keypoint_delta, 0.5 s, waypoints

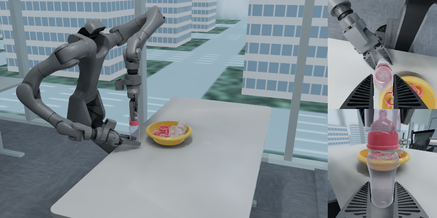R -155 821 1728, 86 34 38, 40 -1 -91, 64. L -161 672 1724, 0 100 0, 17 0 99, 53. Camera 848, 0 34 94, 100 0 0

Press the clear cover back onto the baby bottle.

R500500500507500484493500516 L500505501519500486478500515
